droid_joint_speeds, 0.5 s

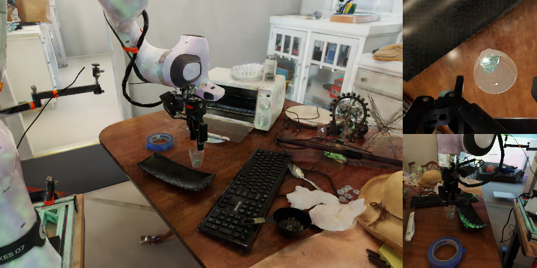R joints 25 16 5 -127 -4 144 33, 476 273 90, 0 -1 -100, 0 100 -1, 74. Camera 226 -481 542, 30 84 -46, 94 -34 -1

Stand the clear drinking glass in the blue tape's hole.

[0.01, 0.13, -0.01, -0.01, -0.03, 0.14, 0.02, 0.16]
